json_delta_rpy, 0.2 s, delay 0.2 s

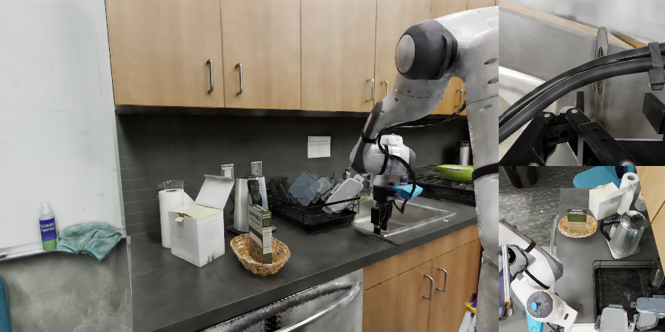R 346 -382 167, 4 3 -100, -1 100 3, 62. Camera 24 541 523, 74 -66 -12, -67 -75 -3

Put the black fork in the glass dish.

{"arm": {"position": {"x": 0.2, "y": 0.2, "z": 0.2}}}
